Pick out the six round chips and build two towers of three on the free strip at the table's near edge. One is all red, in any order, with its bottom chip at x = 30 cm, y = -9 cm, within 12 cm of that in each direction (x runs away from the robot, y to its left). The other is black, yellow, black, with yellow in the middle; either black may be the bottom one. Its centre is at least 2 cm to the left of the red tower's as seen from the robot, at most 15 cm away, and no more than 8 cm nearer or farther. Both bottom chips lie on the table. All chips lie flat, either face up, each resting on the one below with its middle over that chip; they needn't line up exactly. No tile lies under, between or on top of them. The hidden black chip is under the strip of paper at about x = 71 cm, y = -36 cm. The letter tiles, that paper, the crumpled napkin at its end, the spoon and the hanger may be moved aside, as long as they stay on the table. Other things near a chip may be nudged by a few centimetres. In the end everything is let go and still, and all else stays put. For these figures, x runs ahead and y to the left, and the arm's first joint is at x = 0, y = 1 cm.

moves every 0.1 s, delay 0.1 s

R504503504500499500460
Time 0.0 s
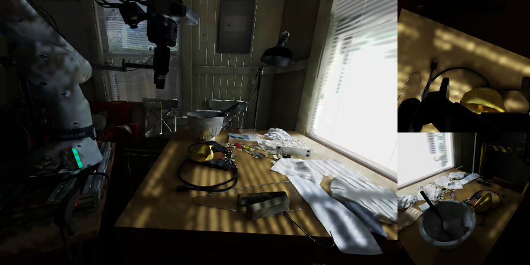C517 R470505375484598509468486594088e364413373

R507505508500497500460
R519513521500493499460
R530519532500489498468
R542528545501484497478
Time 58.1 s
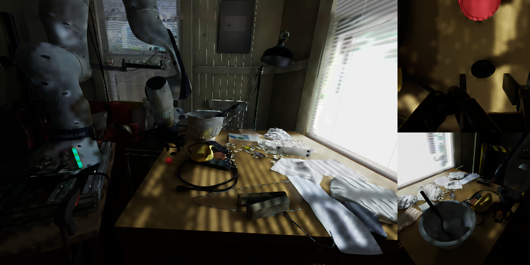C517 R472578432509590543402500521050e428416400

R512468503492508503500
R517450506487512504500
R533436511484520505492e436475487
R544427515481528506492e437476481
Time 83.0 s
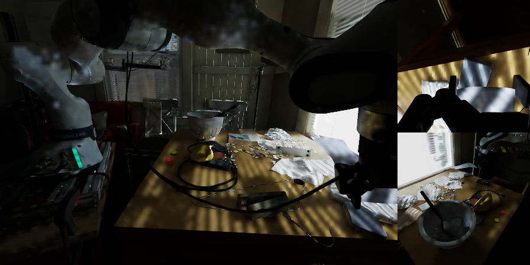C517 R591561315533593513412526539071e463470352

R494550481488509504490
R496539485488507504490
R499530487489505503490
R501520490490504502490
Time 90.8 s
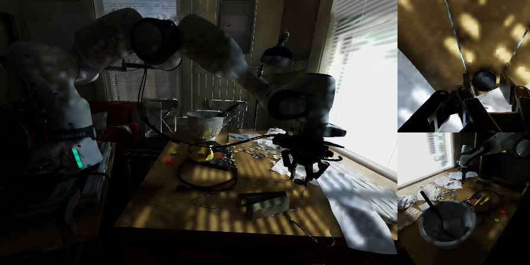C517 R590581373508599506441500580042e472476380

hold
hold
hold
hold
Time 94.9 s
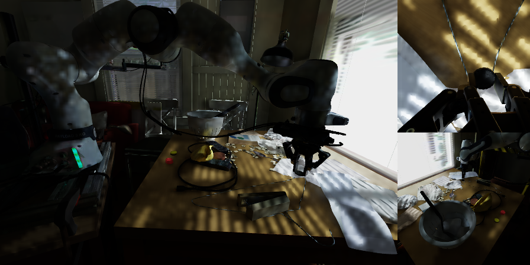C517 R589571373508599507443499582029e470467381

R436450528
R417460535
R403472537499501501490
R390490537499501503490
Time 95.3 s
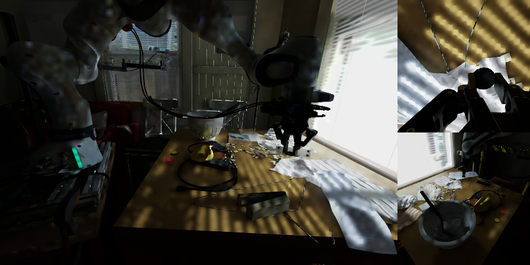C517 R580555382511599507442501582029e462447384

R380507535499502505490
R379515533499502504490
R387510531
R398500531
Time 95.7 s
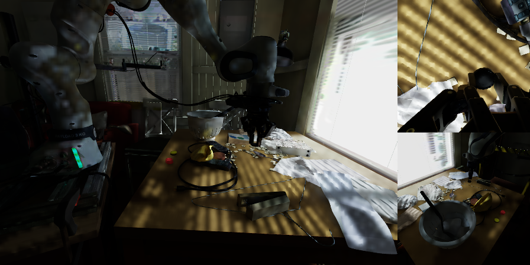C517 R552555395507600507443498582029e447428389

R404493531
R408490531499502498490
R410490531
R412492531499502498490
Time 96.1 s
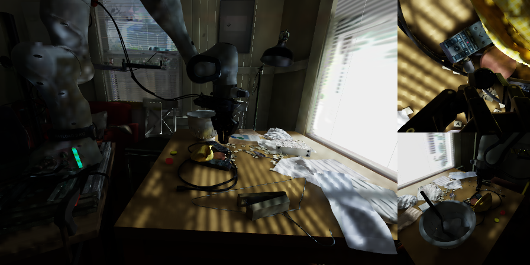C517 R524556407505600506443498582029e431417391

R414494531500502498490
R417499531500502497490
R419504531500503497490
R426517529501502496490
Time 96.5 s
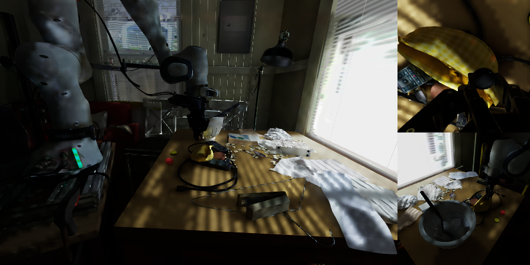C517 R498557419504600504443499582029e417411393

R432529527501502496490
R449538520502502496490
R464544515502502497490
R482537511502502498490
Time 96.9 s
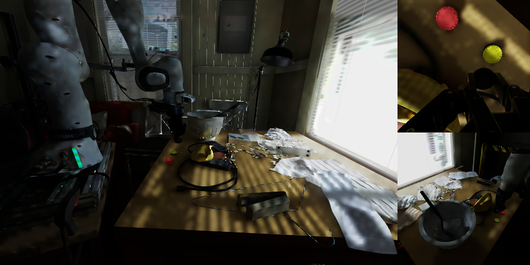C517 R476566427507600504443500583029e413410395

R494530508502503499490
R504521505501503499490
R509515503
R511511502
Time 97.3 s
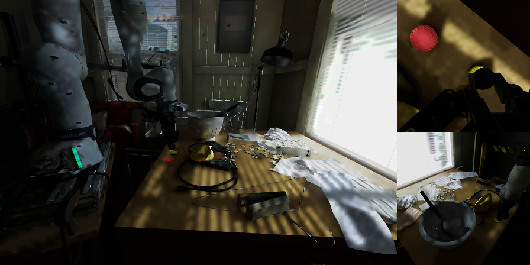C517 R470574429507600505444499583029e420413399

R512509503
R513507503
R513505502
R514504502
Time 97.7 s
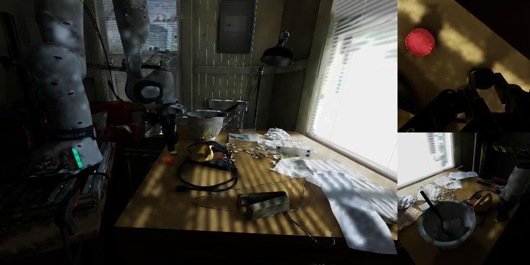C517 R469576430507600505444499583029e422414400

R514503502
R514502502
R513502502
R511503501
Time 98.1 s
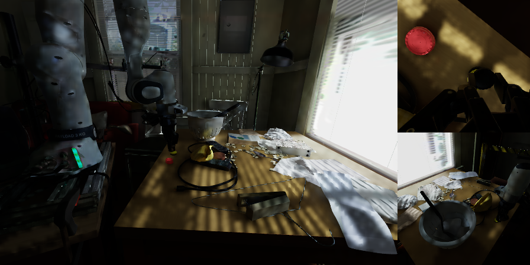C517 R470576430507600505445500583029e423414401

R507503501
R504502501
hold
hold
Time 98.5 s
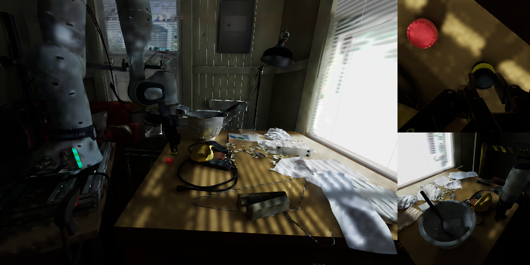C517 R473577430508600505446500584029e425415402

hold
R499498499
R499498499
R499498499
R499498499
R499498499
R499498499
R499498499
R499499499500500500521
R499500499500500500521
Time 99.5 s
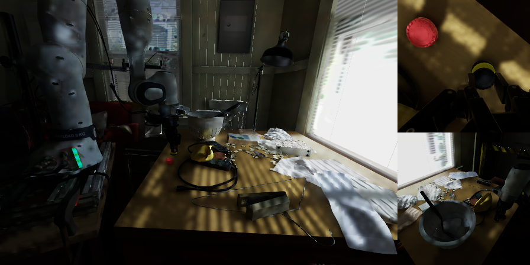C517 R473577430508600505446500584029e425415402

R499499499500500500521
R499498499500500500513
R499491499
R499485499
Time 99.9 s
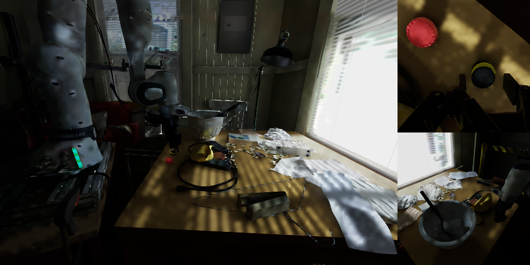C517 R473577430508600505446500584050e424415401

R498465499500500500538
R497448498500500501538
R496433496499500501534
R495425495499499500525
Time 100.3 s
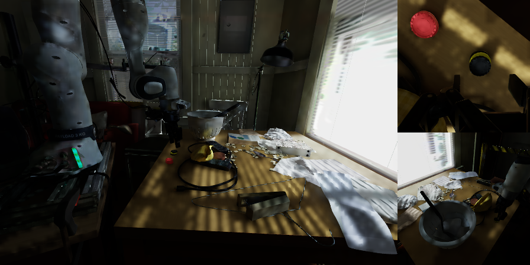C517 R474569431509599506446500584068e416412398

R493436494500498500515
R491451494500498500506
R490472496
R490488498
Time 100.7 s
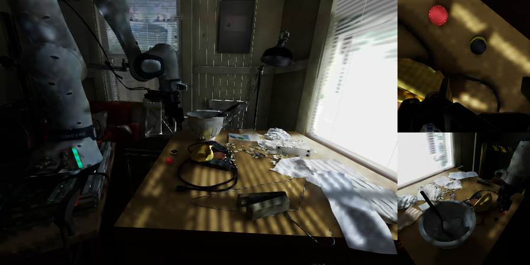C517 R475551430510599505446501584088e395407390

R491497500
R492501501501499503500
R493501502501499503500
R494501503501499503500
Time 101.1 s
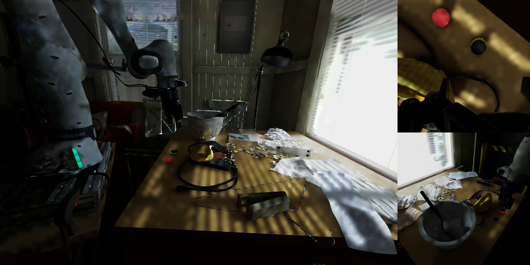C517 R474549429511599505446502584088e391407388

R495500503
R497499503
R499499502
R501498501
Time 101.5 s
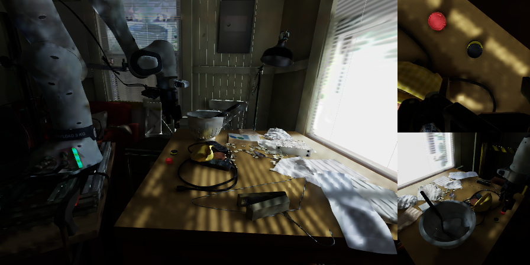C517 R472550430508599506445500584088e391407388

R502499500
R502499500
hold
hold
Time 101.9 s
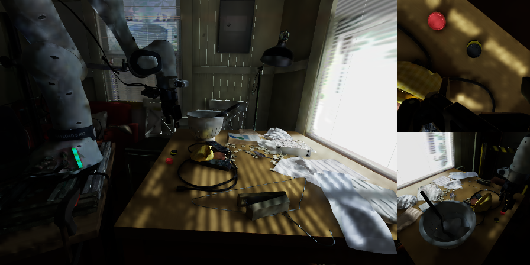C517 R472549430508599506445500584088e390407388

hold
hold
hold
hold
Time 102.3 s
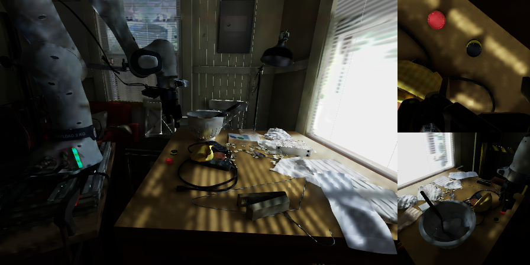C517 R472549430508599506445500584088e390407388

hold
hold
hold
hold
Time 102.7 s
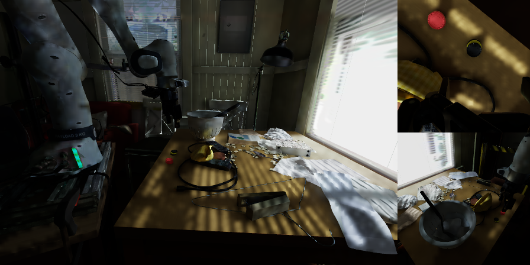C517 R472549430508599506445500584088e390407388

hold
hold
hold
hold
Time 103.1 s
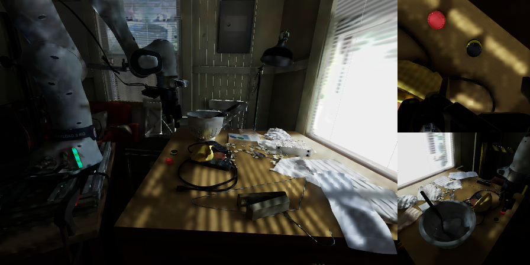C517 R472549430508599506445500584088e390407388

done
